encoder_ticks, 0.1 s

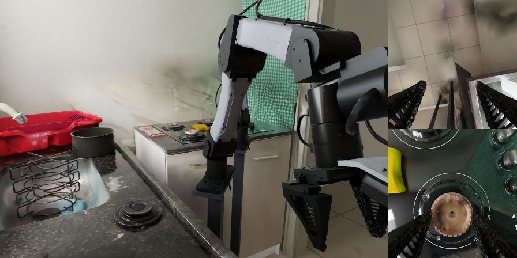R joints -75 97 52 -19 -8 -16, 116 -552 32, 23 -37 -90, -84 -54 0, 72. L joints 126 115 101 -57 0 -1, -274 573 137, -19 26 -95, 80 60 0, 94. Camera -186 922 348, 33 -91 -23, -94 -34 0
1195,3156,2636,1829,1958,1863,72,3481,3355,3202,1396,2047,2037,94

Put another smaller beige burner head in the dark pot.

1209,3051,2703,1694,1921,1793,58,3481,3355,3202,1396,2047,2037,94
